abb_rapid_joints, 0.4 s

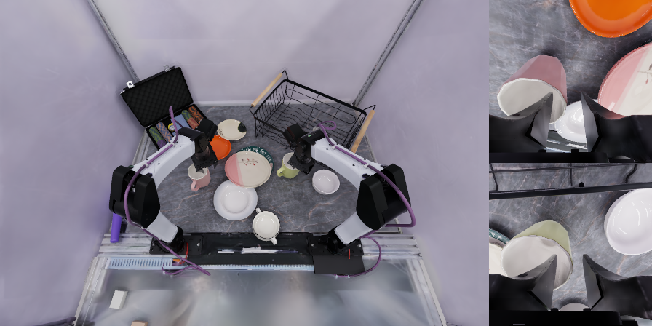R joints 27 94 69 -56 23 63, 292 -191 95, 32 -27 -91, -61 -79 2, 39. L joints -22 94 71 -56 -12 -47, 293 194 100, 25 11 -96, 44 -90 1, 40. Camera -110 15 851, 49 3 -87, 1 -100 -3
T_ROB_R: MoveAbsJ [27.3,93.7,69.2,-55.8,23.0,63.0], vmax, fine, tool0;
T_ROB_R: g_MoveTo 39.2;
T_ROB_L: MoveAbsJ [-22.2,93.8,71.3,-56.0,-11.9,-47.3], vmax, fine, tool0;
T_ROB_L: g_MoveTo 40.2;

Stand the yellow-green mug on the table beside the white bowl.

T_ROB_R: MoveAbsJ [27.1,93.8,69.1,-55.4,23.4,62.7], vmax, fine, tool0;
T_ROB_R: g_MoveTo 0.0;
T_ROB_L: MoveAbsJ [-21.5,93.7,70.4,-55.5,-10.6,-46.8], vmax, fine, tool0;
T_ROB_L: g_MoveTo 39.4;
